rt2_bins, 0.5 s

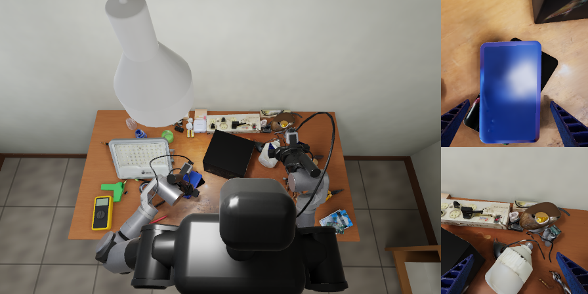R 443 -220 235, 82 13 -56, 16 -99 1, 103. L 303 210 34, 35 -18 -92, -46 -89 0, 103. Camera -13 49 1233, 40 0 -92, 1 -100 0

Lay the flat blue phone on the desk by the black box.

0 128 128 128 128 128 128 0 128 128 123 128 128 128 135
